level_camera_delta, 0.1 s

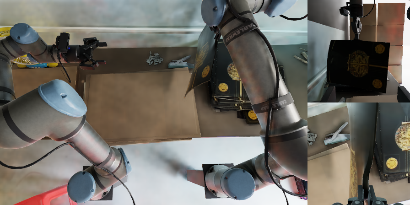R 253 602 502, 0 100 0, 97 0 -26, 9. L -212 671 469, 100 0 1, 1 0 -100, 87. Camera 1002, -1 94 34, 100 1 0

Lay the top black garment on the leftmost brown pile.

R453498495500526500491 L500500500
